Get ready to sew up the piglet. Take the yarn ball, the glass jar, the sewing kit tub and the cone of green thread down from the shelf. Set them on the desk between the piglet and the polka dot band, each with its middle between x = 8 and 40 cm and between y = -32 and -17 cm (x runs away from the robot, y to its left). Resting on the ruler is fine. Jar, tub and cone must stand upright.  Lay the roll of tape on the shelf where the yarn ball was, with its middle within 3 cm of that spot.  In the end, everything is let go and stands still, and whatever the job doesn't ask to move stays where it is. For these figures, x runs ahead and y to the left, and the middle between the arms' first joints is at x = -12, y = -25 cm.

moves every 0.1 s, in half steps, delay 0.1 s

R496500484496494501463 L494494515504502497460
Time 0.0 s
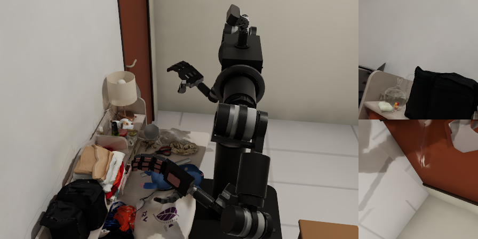C534 R501784760407536513513499599117e608779749 L469786522423562512562578494122e568751449

R491502467492490501463 L486486530505506495460
R485504437484482500500 L474472558511518490476
R480504412478474501500 L465464580516528488475e488504504
R477504390474468500500 L455454597518534485500e475510508
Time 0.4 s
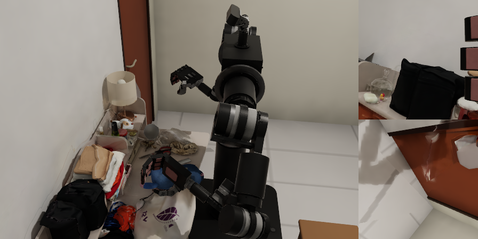C534 R498784750407536500503508600081e608779748 L465782532429566524566575493055e564752449

R473504377469464498500 L450452608520536483500
R470502373467464498500e504500473 L443448615520536483500
R468502373469466496500e498502470 L444450619518536481500
R471506375469468492500 L444452619517534477500e408526539
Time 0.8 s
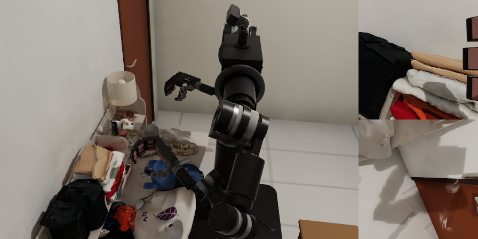C534 R493785727410533471480527594080e609779745 L456775553446569548573567485057e555754451

R468502373469468492500 L442456619515530478500e402528552
R468502373470468490500 L440462619513524476500
R468502373472468488500 L442464623511522474500
R469500377474472485500e450504458 L443468625510518472500
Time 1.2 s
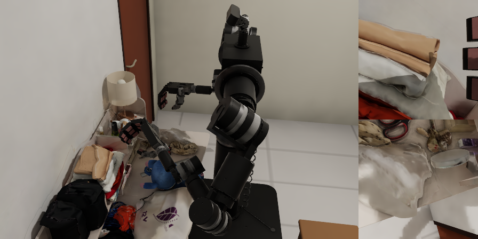C534 R486787696426529440459552575080e601780739 L443767582477571567581552474057e531760464

R467500381474474485500e445502455 L443474625510514472500
R472500399478478487500 L443482627510510470500
R477500418484482488500 L443488627508508469500
R484498444489488491500 L445494625508506469500
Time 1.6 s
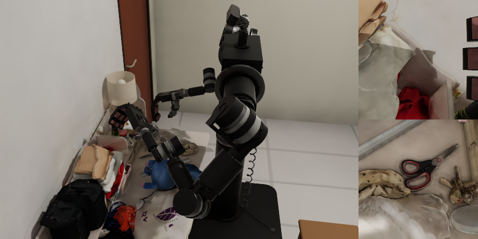C534 R481788674440525424454567558080e591781733 L432763605497569572588537469057e516767486

R489498463493492495500 L446498623506502469500
R495500480 L456502605505500475500
R497498494 L464504588505500479500
L476504560504504485500
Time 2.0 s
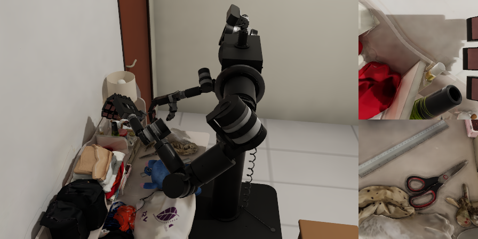C534 R478788666447523419454572551080e585781730 L420764631514564575593516468057e505766516

Re513498490 L485502540503506492500
Re513498490 L490502517
L497498505
hold
